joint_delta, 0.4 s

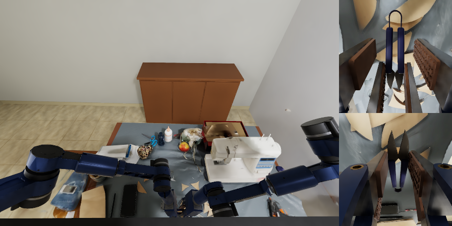R joints -50 82 -85 -144 -46 9, 217 -55 94, 0 29 -96, -100 0 0, 23. L joints 34 104 -53 119 -51 6, 217 -21 92, 0 -16 -99, 100 0 0, 41. Torso joints 421. Base. Camera 21 2 952, 73 0 -69, 0 -100 -1

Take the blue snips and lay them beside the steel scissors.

R494496496495501492489 L478452424490477492502 B500500500
